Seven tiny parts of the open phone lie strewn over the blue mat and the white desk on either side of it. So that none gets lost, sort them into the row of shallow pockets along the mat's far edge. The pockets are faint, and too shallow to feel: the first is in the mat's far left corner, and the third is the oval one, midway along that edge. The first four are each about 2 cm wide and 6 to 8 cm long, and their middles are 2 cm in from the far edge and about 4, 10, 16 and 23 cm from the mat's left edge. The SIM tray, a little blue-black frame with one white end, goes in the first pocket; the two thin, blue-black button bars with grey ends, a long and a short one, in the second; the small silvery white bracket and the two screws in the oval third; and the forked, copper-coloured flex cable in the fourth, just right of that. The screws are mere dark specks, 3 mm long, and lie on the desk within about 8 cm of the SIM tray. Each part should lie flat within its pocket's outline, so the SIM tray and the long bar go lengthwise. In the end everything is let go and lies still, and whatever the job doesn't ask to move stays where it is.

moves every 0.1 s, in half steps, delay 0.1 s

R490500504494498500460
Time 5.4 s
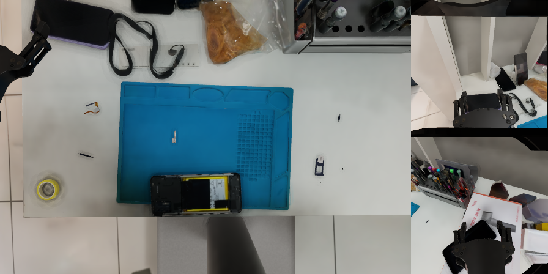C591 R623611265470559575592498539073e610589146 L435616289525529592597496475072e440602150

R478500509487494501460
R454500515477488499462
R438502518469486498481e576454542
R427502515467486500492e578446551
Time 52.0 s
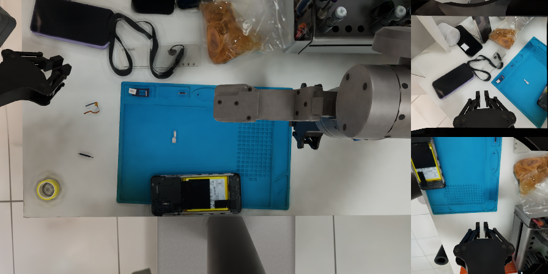C591 R536632253494600501504500600010e609532233 L447628274549577541571492430011e405583169

R574488484 L503512476489520515500
R575490481 L501510477489520515500
R570492479 L503510476489520515500
R569496478 L501510477492520515500e475456526
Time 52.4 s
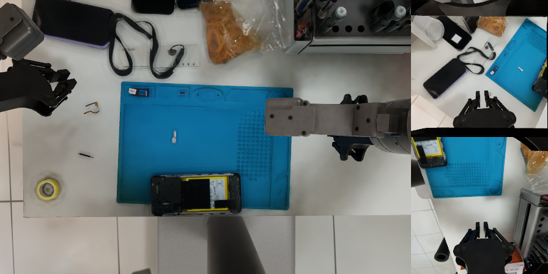C591 R551630250494600501504499600010e619524226 L448631269546585527561493421011e400576174

R572496478 L501512475492520515500e475454523
R571498477 L500510473492522515500
R563502480 L502512469492526518500
R556506482 L502514466492530521500
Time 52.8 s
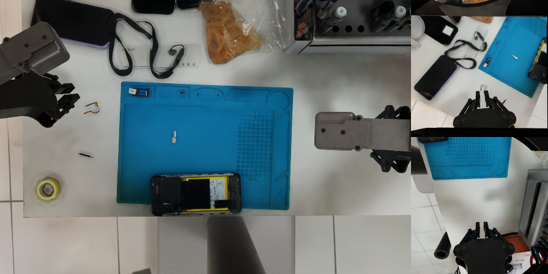C591 R564630246495600501503499600010e628521216 L448633264539591516549494413011e396569179

R532504487 L503516462493534519500
R510502493e516522482 L500516462495534521500e487462525
Re512524489 L496518460496534522500e486460523
R497502494 L495516462498534521500
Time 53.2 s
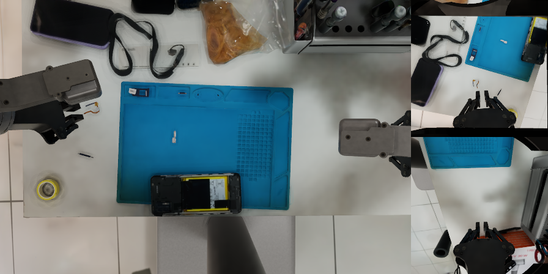C591 R570630244495600501504499600010e632522210 L448638255525597502526496404011e394563184

L496518460499536520500
L498520459501536518500
L496522457502536517500e491474505
L495520462502532514500e491472505
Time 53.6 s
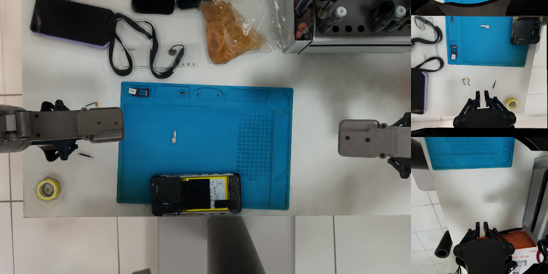C591 R570630244494600501504499600010e633523210 L447641248514599498505498400011e393560185

Re506514495 L493512477501520510500
Re506514495 L495512483501518507500
L494512481502520509500
L494512478501518507500
